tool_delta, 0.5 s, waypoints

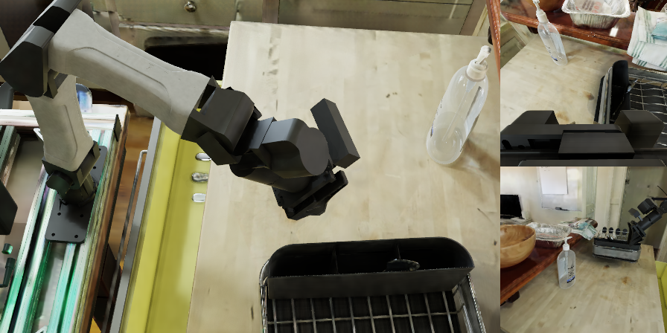R 95 812 465, 68 70 20, 28 0 -96, 37. Camera 1001, 0 84 54, 100 0 0

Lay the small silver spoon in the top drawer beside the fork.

R544609513470517526501
